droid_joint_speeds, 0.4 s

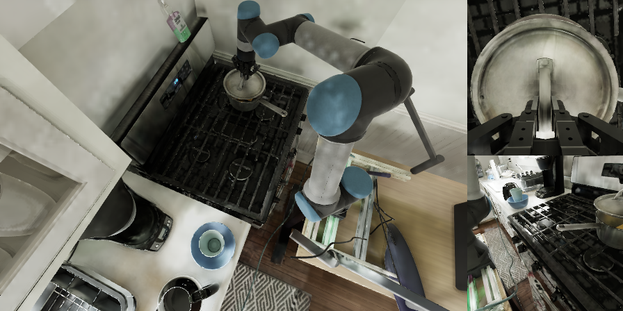R joints -222 -71 89 -107 -90 56, 539 -313 217, 0 0 -100, -99 15 0, 11. Camera 297 397 967, 16 -39 -90, -92 -39 0

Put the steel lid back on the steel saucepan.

[0.01, -0.01, 0.01, -0.01, 0.00, 0.01, 1.00]
